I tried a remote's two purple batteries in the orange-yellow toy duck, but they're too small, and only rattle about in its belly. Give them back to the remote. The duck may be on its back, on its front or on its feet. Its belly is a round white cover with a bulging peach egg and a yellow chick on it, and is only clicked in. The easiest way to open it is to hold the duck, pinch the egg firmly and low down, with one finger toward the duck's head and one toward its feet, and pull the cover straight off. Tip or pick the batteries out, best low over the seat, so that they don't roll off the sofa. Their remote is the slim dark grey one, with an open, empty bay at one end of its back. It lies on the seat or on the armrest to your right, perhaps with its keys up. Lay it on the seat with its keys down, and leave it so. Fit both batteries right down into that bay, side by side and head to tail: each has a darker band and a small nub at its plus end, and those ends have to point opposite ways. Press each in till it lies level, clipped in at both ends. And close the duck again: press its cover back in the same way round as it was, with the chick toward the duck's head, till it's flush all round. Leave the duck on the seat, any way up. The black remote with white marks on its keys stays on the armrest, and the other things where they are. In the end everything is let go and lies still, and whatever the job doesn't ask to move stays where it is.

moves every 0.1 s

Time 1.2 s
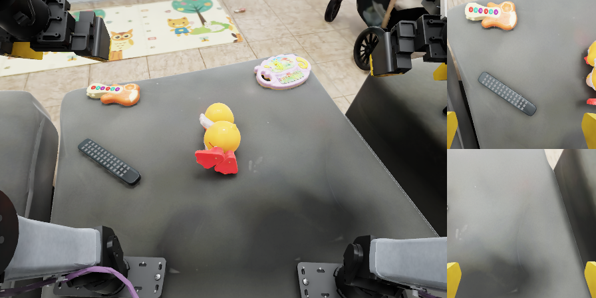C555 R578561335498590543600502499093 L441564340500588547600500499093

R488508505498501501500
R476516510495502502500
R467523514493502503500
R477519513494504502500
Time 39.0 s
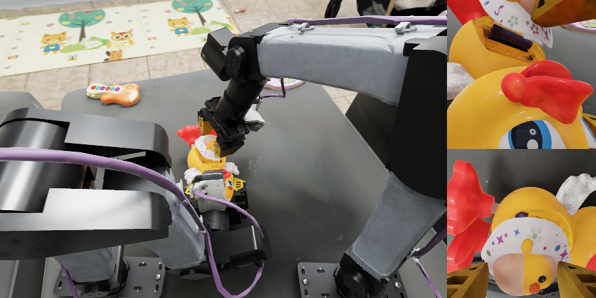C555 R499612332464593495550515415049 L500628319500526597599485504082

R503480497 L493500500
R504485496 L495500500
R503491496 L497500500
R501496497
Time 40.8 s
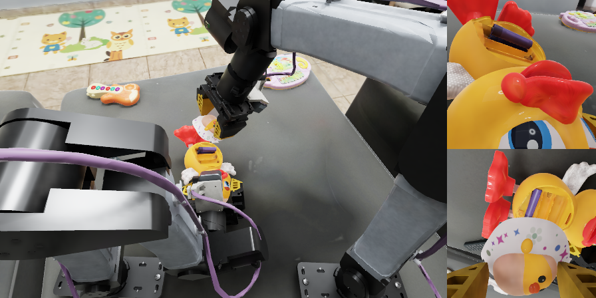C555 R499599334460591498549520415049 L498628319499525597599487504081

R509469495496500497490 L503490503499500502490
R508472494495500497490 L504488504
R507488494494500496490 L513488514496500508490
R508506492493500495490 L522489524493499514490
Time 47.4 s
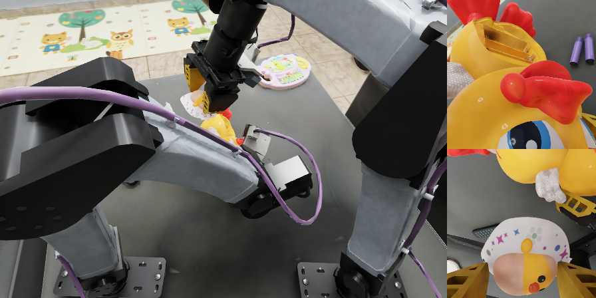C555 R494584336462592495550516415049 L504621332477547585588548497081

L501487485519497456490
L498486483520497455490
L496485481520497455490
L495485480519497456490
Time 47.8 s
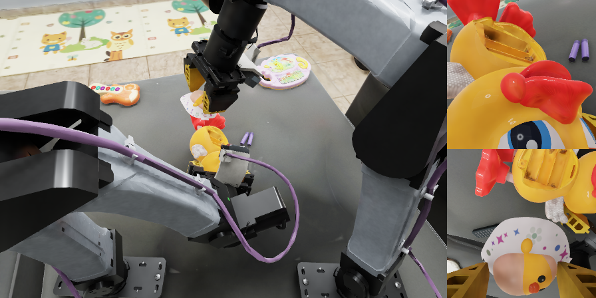C555 R494584336462592495550516415049 L500622324489539591597525501081

L494484480518497457490
L497488486515496462490
L498492492512496468490
L502497498509496474490
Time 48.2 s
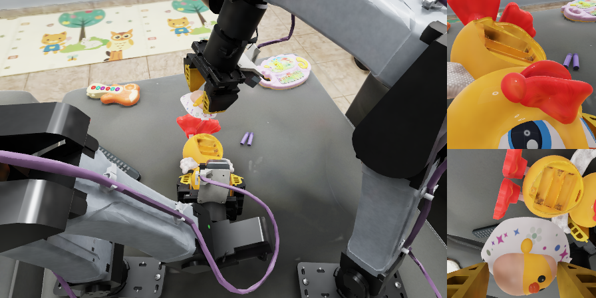C555 R494584336462592495550516415049 L497621319497530595600503503081

L503503500506497479490
L504508501504498484490
L505510502503498486490
R505513497 L505508502503499486490
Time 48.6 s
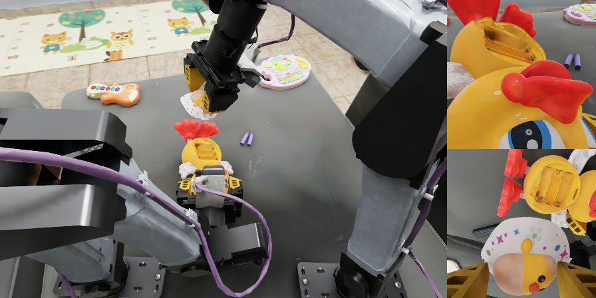C555 R494584336462592494550515414049 L497625319496528596600499504081

R510527494 L505505501503499487490
R515539491 L504503501503499487490
R513532495504500503490 L505502501503499488490
R508520500508499506490 L504502501502499488490
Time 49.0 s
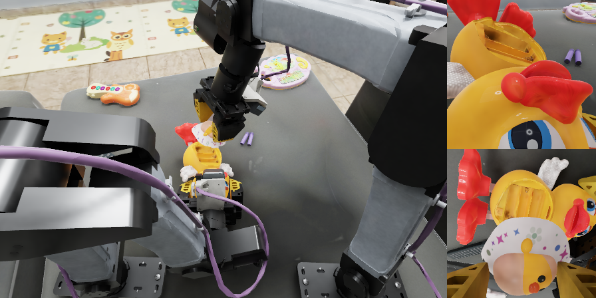C555 R499600330468594486550505414049 L497628319497527596600497504081

R505512504509499507490 L503501501502499489490
R504510505509499507490 L503500501502499489490
R503505505508500506490 L502500501502499489490
R500503505507500505490 L502498501502499490490
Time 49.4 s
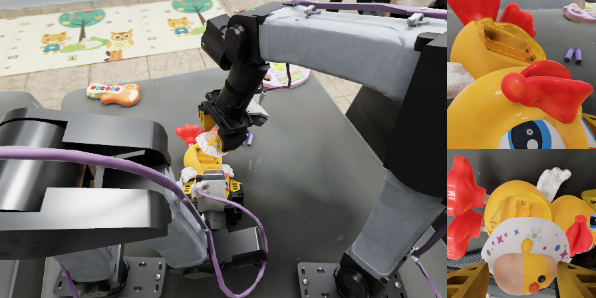C555 R500606330466593489550508414049 L498629319497527596600496505081

R498500505507500505490 L502498501502500490490
R498500504506500505490 L502498501501500490490
R498501502505500504490 L502498501501500490490
R498500502505500504490 L503498501501500492490
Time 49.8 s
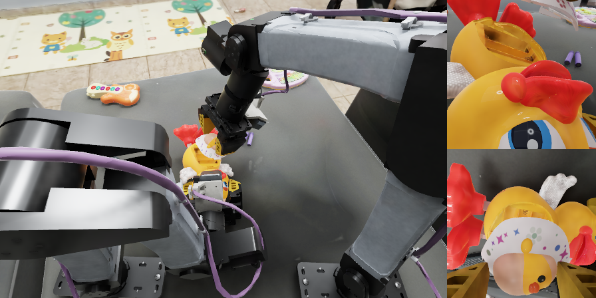C555 R500609331465593490550510414049 L497629319497525597600492505081

R499501502504500504490 L504498501500500493490
R499502502504500504490 L505499501500500495490
R499500501504500503490 L504499500499500496490
R499498501504500503490 L503500500
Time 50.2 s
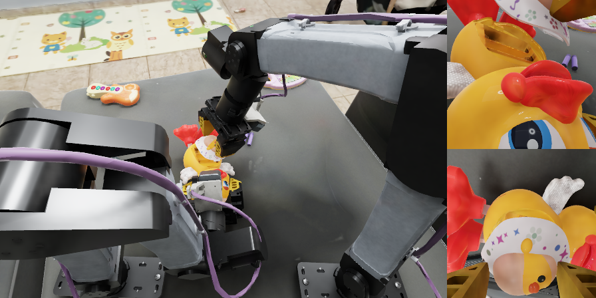C555 R500611331464593491550511414049 L498628319498525597599488505081

R500496501503500503490
R500496500503500503490
R501496499503500502490
R501496500503500502490
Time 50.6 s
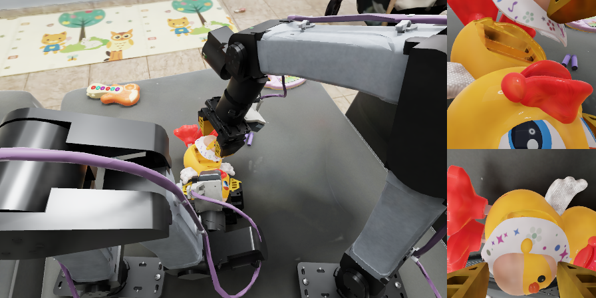C555 R500612331464593492550512414049 L498628319498525597599488505081

R501495500502500502490
R499493501502500502490
R500495501
hold
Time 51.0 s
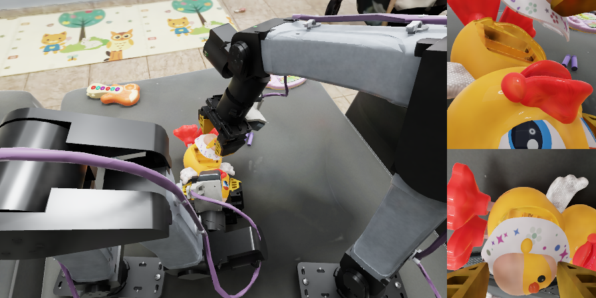C555 R499610331462592494550515414048 L498628319498525597599487505081

L502500500
L502500500
hold
hold
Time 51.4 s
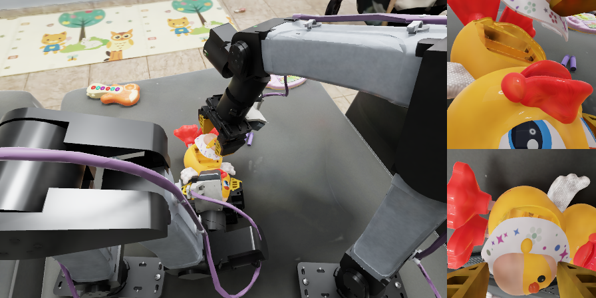C555 R499610331462592494550515414048 L498628319498525597599486505081

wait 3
R498503500
R497506500
R496508500
R496510500
R495510500
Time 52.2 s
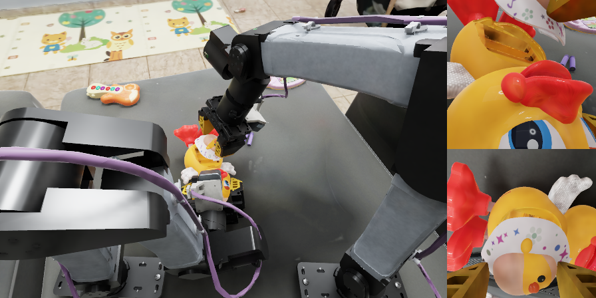C555 R499611331462592494550515415048 L498628319499525597599486505081

R495510499
R494511499
R494512498
R494510498
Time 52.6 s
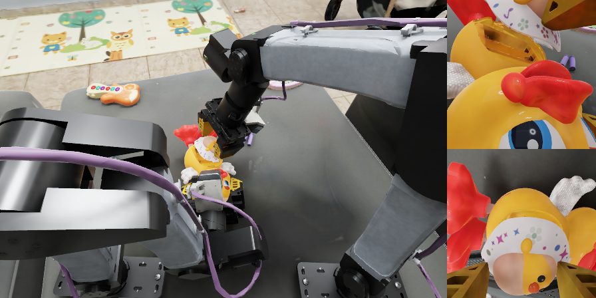C555 R499612331462592495550516415048 L498628319499525597599486505081

R495509499
R495507499
R496507499
R496508499
R496508499
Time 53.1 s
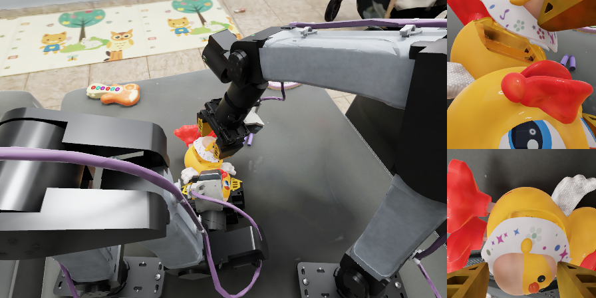C555 R498612331461592495550516415048 L498628319499525597599486505081

R497507499
R498507499
R499506500
R500503500
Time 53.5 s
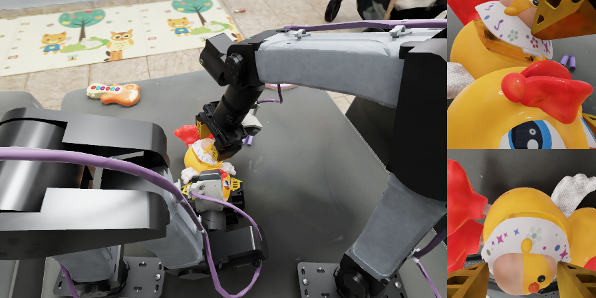C555 R498614331462592494550515415048 L498628319499525597599486505081

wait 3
R499502500
R498504499
R497508498499503500490
R496512498498507500490
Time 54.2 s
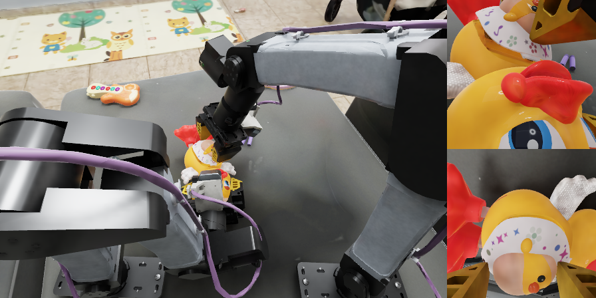C555 R498615330463593494549514414048 L498628319499525597599486505081

R495514498498506500490
R495515498499504500490
R495521495500496500490
R496527491501489498490
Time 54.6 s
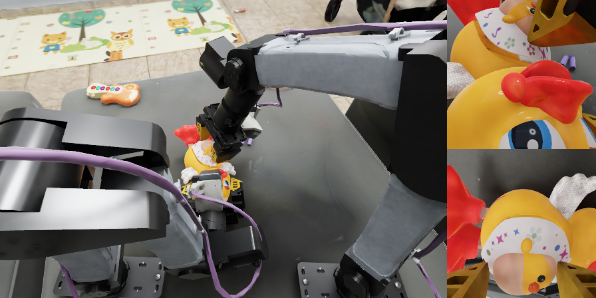C555 R498615330462592495548515413048 L498628319499525597599486505081

R500535484497489495490
R504541479493490493490
R506539479491492492490
R506538479489500492490
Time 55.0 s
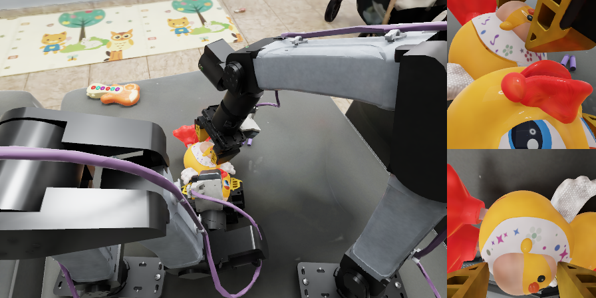C555 R497616330462592495551517416048 L498628319499525597599486505081

R506538479486507491490
R506538479487505491490
R507538479488502491490
R503522489494500495490
